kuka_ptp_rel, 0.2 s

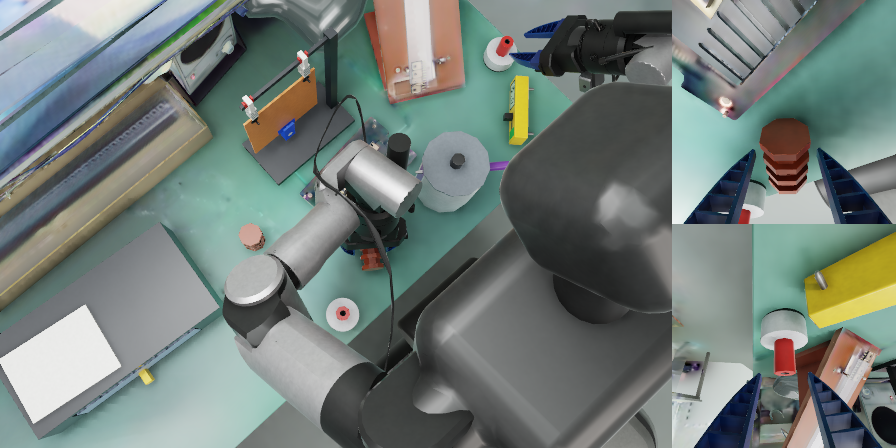R joints 27 -69 11 -104 -62 9 85, 307 -428 93, 64 13 -76, -19 98 0, 46. L joints -59 21 -81 -87 64 86 45, 214 44 30, -20 15 -97, -58 -82 0, 60. Camera 124 212 1202, 14 -13 -98, -67 -74 0

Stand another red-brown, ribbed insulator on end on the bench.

R: GRIP(46.1)
L: PTP_REL {A1 0.54, A2 -0.30, A3 -0.47, A4 0.94, A5 -0.50, A6 -0.79, A7 0.43}
L: GRIP(59.7)
